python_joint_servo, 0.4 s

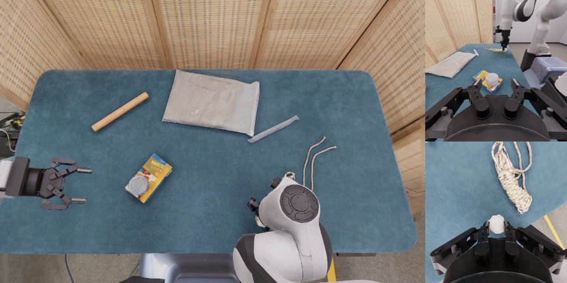R joints 6 -4 10 -166 2 161 0, 332 -157 77, -1 0 -100, -51 -86 1, 30. L joints 63 17 -18 -134 -41 97 109, 362 366 159, 9 -91 -41, -99 -10 0, 72. Camera 263 -6 860, 36 3 -93, 10 -100 0
right.servo_j([0.104, -0.078, 0.182, -2.894, 0.033, 2.812, -0.001])
right.gripper.move(0.030)
left.servo_j([1.103, 0.303, -0.318, -2.333, -0.723, 1.696, 1.905])
left.gripper.move(0.072)

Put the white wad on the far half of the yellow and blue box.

right.servo_j([0.113, -0.121, 0.181, -2.897, 0.055, 2.773, -0.013])
right.gripper.move(0.000)
